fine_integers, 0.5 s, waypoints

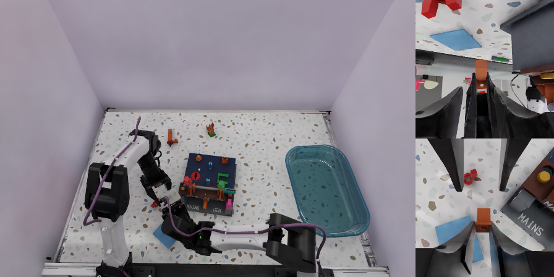R 200 151 87, 72 49 -50, 55 -83 -3, 18. L 244 184 104, -48 -27 -84, 52 -86 -2, 42. Camera -94 14 996, 56 1 -83, 1 -100 -1
19960,15131,8746,-23828,-6973,-13626,1778,24425,18393,10439,27776,7817,-8336,4212

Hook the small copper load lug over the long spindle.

19941,15873,9837,-23373,-6534,-14125,0,24369,18372,10509,27781,7855,-8263,4280
